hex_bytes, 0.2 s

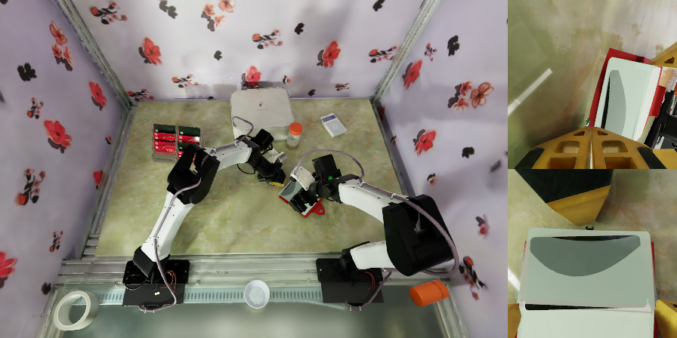R 171 824 376, -37 88 30, 64 1 77, 92. L 110 838 422, 71 62 -34, 56 -79 -27, 0. Camera 851, 0 86 50, 100 0 0

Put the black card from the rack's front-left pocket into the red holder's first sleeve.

81780080B80381380300880080080080780980BFFF
